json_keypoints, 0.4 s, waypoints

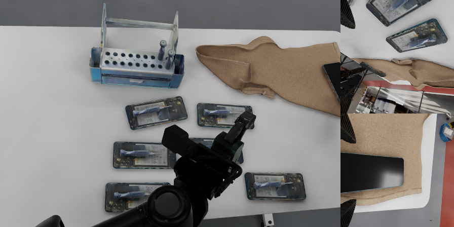R 587 -527 28, 66 14 -74, 19 -98 -1, 94. L 421 -125 133, 53 -68 -51, 57 -15 81, 94. Camera 152 207 889, 38 -16 -91, -6 -99 15
{"right": {"points": [507.2, -543.0, 116.1, 575.8, -470.6, 28.3, 597.9, -582.6, 27.5]}, "left": {"points": [357.2, -43.6, 194.1, 453.4, -134.1, 179.5, 388.2, -116.5, 87.4]}}

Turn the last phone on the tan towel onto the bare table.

{"right": {"points": [508.3, -543.6, 103.8, 576.7, -471.7, 15.5, 598.8, -583.6, 15.2]}, "left": {"points": [357.2, -43.1, 194.3, 453.5, -133.5, 179.7, 388.3, -116.0, 87.7]}}
